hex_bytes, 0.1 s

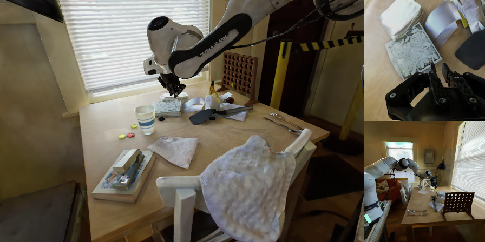R -54 305 832, 5 85 52, 81 27 -52, 20. Camera 441, -3 47 88, 100 6 0

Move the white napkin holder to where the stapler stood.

7D581A86082685C728C49
